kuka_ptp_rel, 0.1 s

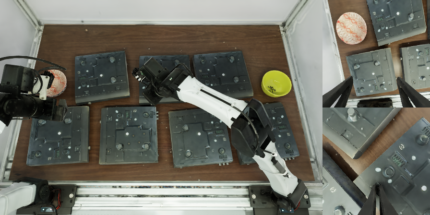R joints 50 141 122 -45 -1 0, 375 46 48, 27 34 -90, 77 -64 0, 4. L joints -8 72 62 -61 0 0, 265 362 162, 32 -4 -95, -13 -99 0, 88. Camera -1 6 861, 36 0 -93, 0 -100 0

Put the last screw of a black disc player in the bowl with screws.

R: PTP_REL {A1 -0.05, A2 -0.42, A3 1.47, A4 -1.86, A5 -0.02, A6 -0.06}
R: GRIP(0.0)
L: GRIP(88.2)
